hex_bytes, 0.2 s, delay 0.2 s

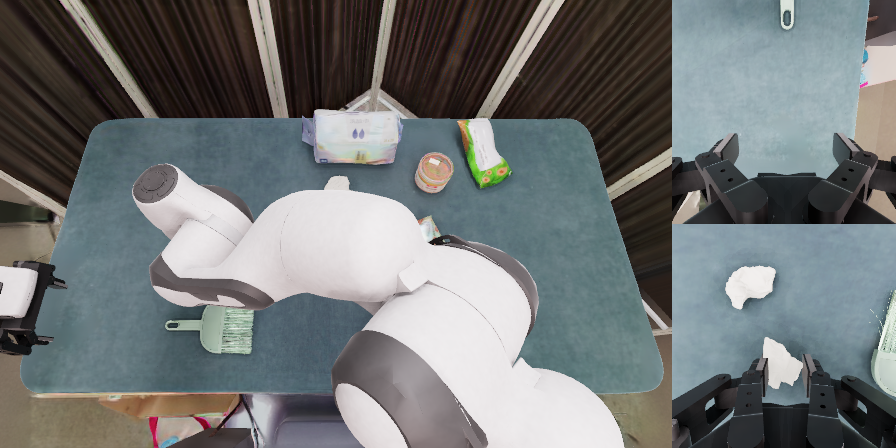R -262 792 247, -1 100 -2, 15 -2 -99, 29. L -497 659 98, 0 100 0, 1 0 -100, 85. Camera 833, 1 93 38, 100 -1 0

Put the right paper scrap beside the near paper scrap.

8017FF809800800800FEC800800800800800800016
